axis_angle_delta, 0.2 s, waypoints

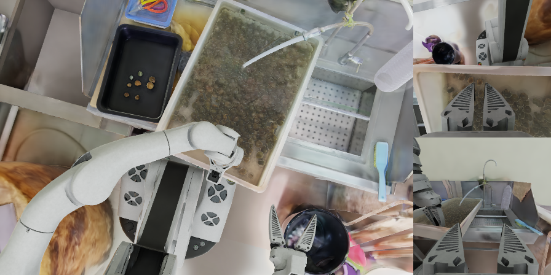R 335 -410 254, 92 3 -38, 2 -100 -2, 119. L 452 -178 151, -2 -11 -99, 15 98 -11, 28. Camera 374 -127 1400, 10 3 -99, 25 -97 0

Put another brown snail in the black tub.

right position: 0.0 0.0 0.0
left position: -0.1 -0.1 -2.5; rotation: 0.73 -0.60 -0.34 0.4; gripper: 3.0
